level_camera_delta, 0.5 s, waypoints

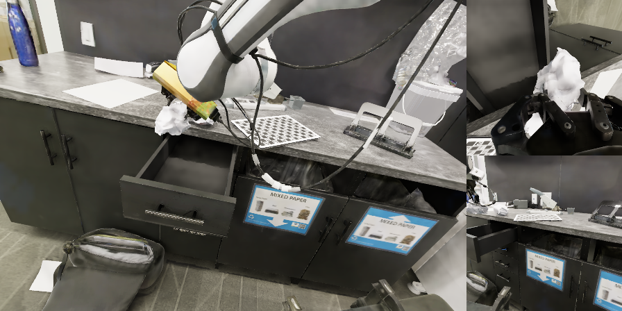R -113 258 595, -37 84 39, -87 -47 17, 52. Camera 358, 9 52 85, 98 -18 0

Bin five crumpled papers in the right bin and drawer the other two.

R512580528501505496461
